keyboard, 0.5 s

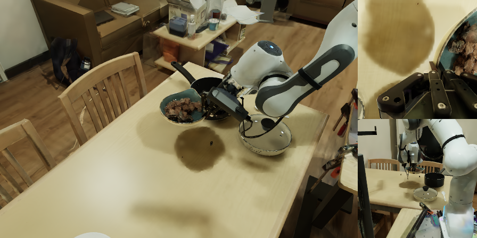R 109 664 717, -44 89 15, -82 -46 34, 7. Camera 800, 1 69 72, 100 -2 0

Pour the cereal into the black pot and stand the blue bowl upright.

> d66 r10 w11 k6 q7 j2 x7
